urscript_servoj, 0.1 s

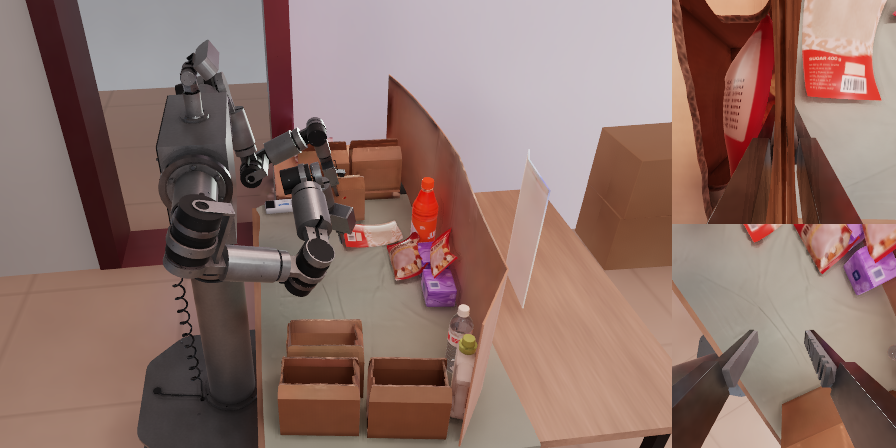R joints 159 -104 14 85 55 -89 -145, 358 -28 285, 19 29 -94, 83 -55 0, 40. L joints -104 -96 93 -103 6 102 -2, 434 466 140, 26 0 -97, 0 -100 0, 4. Camera 154 -1491 1347, 12 82 -56, 99 -14 0
servoj([2.7817, -1.8083, 0.2401, 1.4754, 0.9651, -1.5493, -2.5362]) # right
rq_move(125) # right
servoj([-1.8087, -1.6766, 1.6240, -1.7934, 0.1084, 1.7718, -0.0376]) # left
rq_move(241) # left

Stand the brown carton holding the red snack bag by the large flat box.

servoj([2.7791, -1.8112, 0.2365, 1.4757, 0.9660, -1.5486, -2.5389]) # right
rq_move(127) # right
servoj([-1.8061, -1.6738, 1.6294, -1.7918, 0.1081, 1.7682, -0.0435]) # left
rq_move(162) # left
